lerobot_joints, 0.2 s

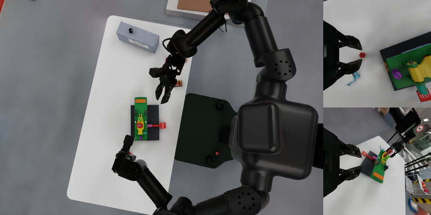R joints -86 -65 110 -110 -96 26 14, 402 -92 122, 15 75 -65, 67 -56 -49, 34. L joints -55 38 -65 -79 -27 30 -82, 518 255 30, 0 1 -100, -100 10 0, 39. Camera 368 57 1193, 2 -11 -99, -98 -22 1
{"right_j1.pos": -86.3, "right_j2.pos": -64.7, "right_j3.pos": 109.9, "right_j4.pos": -110.1, "right_j5.pos": -96.2, "right_j6.pos": 25.8, "right_j7.pos": 13.6, "right_grip.pos": 36, "left_j1.pos": -55.3, "left_j2.pos": 37.9, "left_j3.pos": -64.5, "left_j4.pos": -79.1, "left_j5.pos": -26.7, "left_j6.pos": 30.0, "left_j7.pos": -81.9, "left_grip.pos": 42}

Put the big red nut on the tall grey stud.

{"right_j1.pos": -86.3, "right_j2.pos": -64.7, "right_j3.pos": 109.9, "right_j4.pos": -110.1, "right_j5.pos": -96.2, "right_j6.pos": 25.8, "right_j7.pos": 13.6, "right_grip.pos": 36, "left_j1.pos": -54.8, "left_j2.pos": 37.3, "left_j3.pos": -64.8, "left_j4.pos": -77.7, "left_j5.pos": -26.6, "left_j6.pos": 29.5, "left_j7.pos": -81.1, "left_grip.pos": 43}
